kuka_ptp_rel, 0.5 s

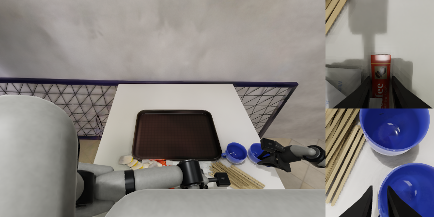R joints 60 135 20 -99 54 -29 -28, 378 -350 53, 18 51 -84, 96 -26 5, 19. L joints -15 21 -77 -104 -5 63 -20, 267 -90 14, -1 -31 -95, -100 -7 3, 28. Torso joints 690. Base. Camera 65 60 687, 70 0 -72, 0 -100 0

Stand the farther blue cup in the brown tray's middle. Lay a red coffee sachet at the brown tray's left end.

R: PTP_REL {A1 -0.43, A2 0.09, A3 0.00, A4 0.00, A5 0.15, A6 -0.10, A7 0.02}
R: GRIP(0.0)
L: GRIP(16.1)
